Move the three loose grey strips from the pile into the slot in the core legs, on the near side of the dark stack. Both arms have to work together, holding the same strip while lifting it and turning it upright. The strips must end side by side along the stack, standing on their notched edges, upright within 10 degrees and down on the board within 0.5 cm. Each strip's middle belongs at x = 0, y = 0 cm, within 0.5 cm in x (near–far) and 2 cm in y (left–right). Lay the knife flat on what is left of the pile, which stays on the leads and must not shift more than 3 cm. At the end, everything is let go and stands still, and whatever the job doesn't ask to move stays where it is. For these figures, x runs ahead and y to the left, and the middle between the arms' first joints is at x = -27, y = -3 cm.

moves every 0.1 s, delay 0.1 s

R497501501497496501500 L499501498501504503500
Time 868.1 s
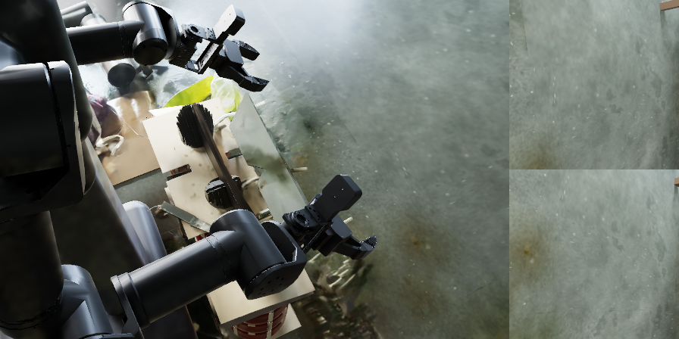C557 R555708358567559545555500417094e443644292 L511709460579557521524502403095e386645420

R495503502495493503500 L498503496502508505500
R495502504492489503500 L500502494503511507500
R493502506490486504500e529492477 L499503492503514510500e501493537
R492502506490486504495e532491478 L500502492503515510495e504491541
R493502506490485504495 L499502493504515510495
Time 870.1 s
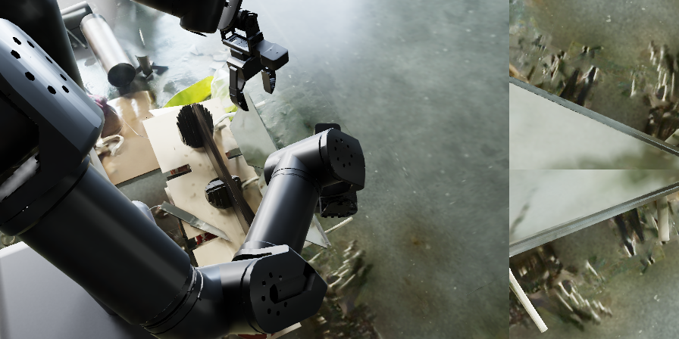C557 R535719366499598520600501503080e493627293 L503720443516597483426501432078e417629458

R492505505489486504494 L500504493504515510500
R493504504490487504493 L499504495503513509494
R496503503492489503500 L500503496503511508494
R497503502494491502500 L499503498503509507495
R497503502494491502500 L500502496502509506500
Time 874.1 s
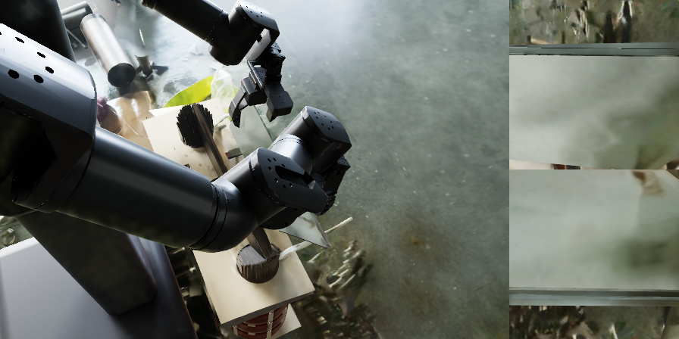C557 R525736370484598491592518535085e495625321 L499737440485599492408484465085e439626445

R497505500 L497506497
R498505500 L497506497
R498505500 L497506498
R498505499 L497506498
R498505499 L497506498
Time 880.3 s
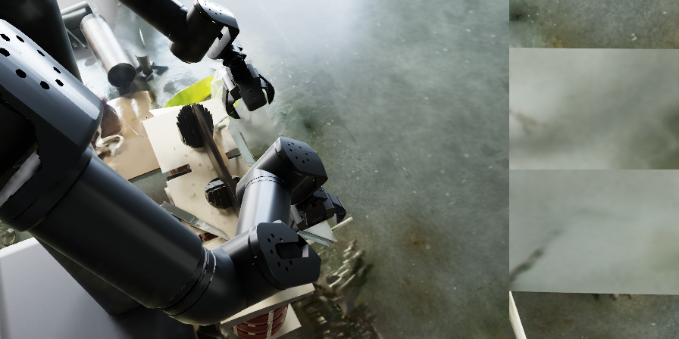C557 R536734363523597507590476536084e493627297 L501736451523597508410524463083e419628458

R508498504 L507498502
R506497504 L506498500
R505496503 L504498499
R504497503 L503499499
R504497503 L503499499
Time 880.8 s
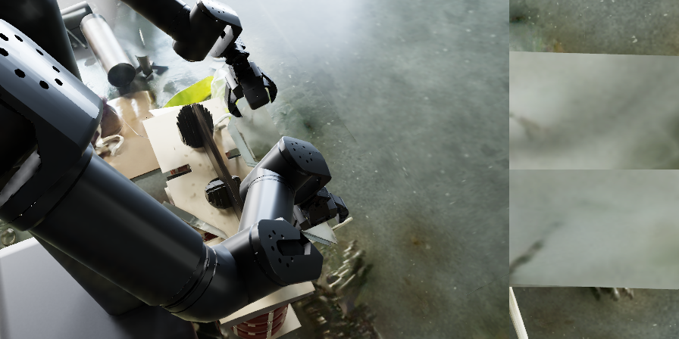C557 R537734363522597507590477536085e493627298 L503735452523597508410524463084e420627458

R504497503 L503499499
R504497503 L503499499
R504497503 L502499499
R503497502
R502498502
R501499502
R501499502
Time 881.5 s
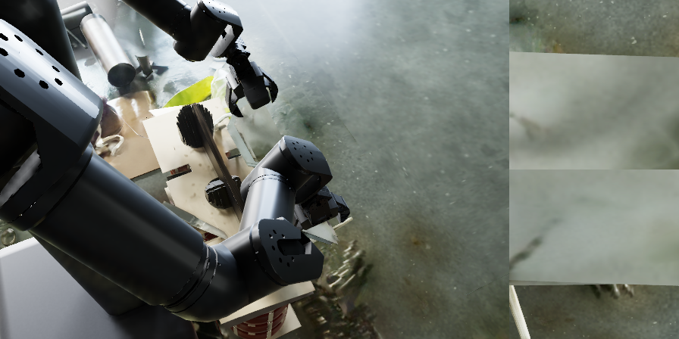C557 R538734363522597507590477536085e494627298 L503735452523597508410524463084e420627458

R501499501
R498499500
R494500499
R493502498
R492503495
R494501494
R497502495
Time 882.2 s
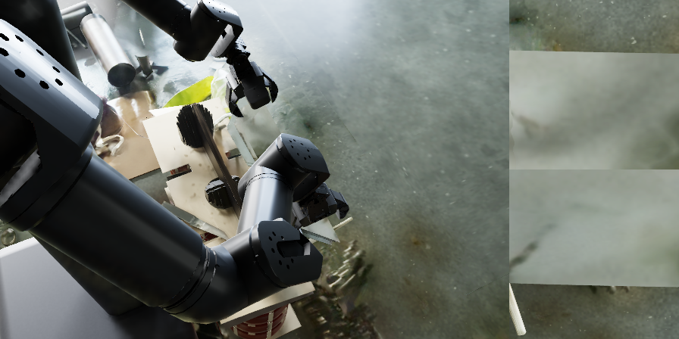C557 R538732364524597509590475536085e494627298 L503735452523597508410524463084e420627458

R500503496
R503503496
R502502498
R499503497
R497504496
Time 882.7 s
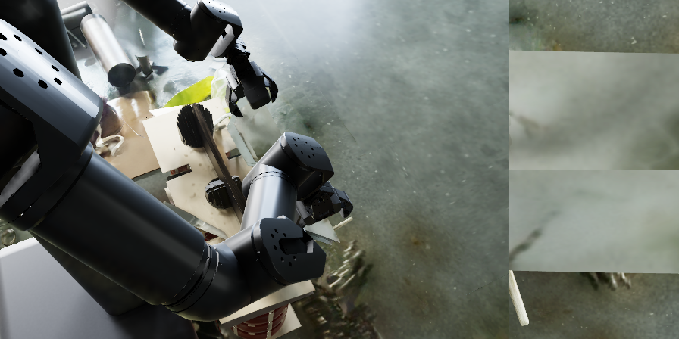C557 R540731365524597508590475536085e494627298 L503735452523597508410524463084e420627458

R496504495
R496504495
R496504495
R495504495
R496503496
R497502497
R498502498
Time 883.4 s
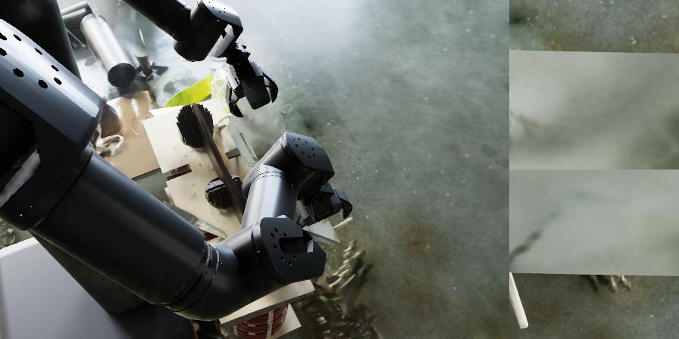C557 R540732365523597508590475536085e494627299 L503735452523597508410524463084e420627458

R499502498
hold
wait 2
R497501498
R494501497
R495502498
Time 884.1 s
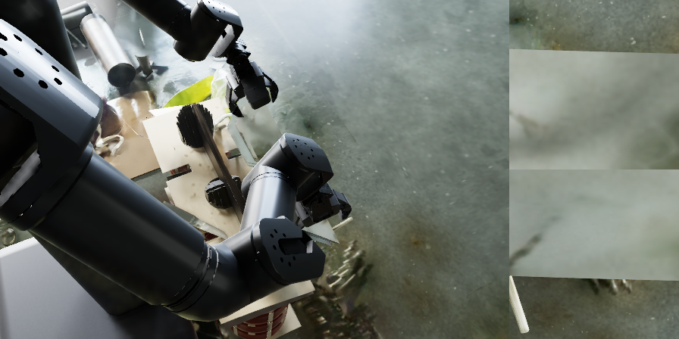C557 R539732364523597507590476536085e494627298 L503735452523597508410525463084e420627458

R499501501
R503499503
R505498504
R507497506
R507497506
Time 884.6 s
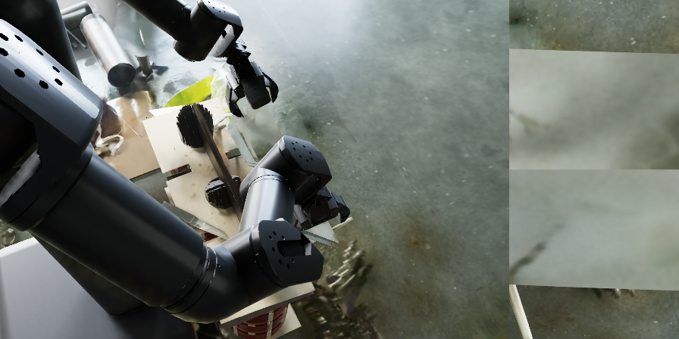C557 R538733363523597507590476536085e494627298 L503735452523597508410525463084e420627458

R507497506
R507497506
R505497505
R503497505
R502497505
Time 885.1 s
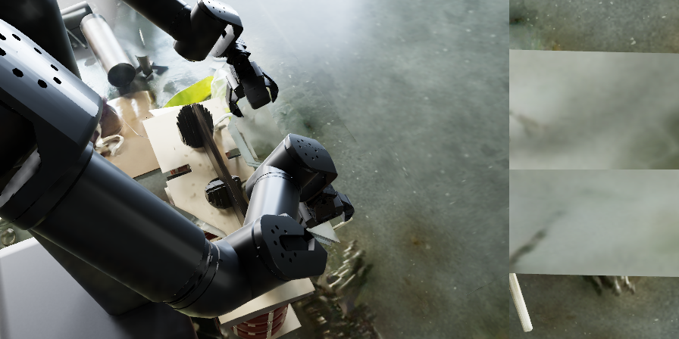C557 R541733363522597507590477536085e494626299 L503735452523597508410525463084e420627458

R502497505
R502497505
R502498504
R501499503
R500499503
R500499502
hold
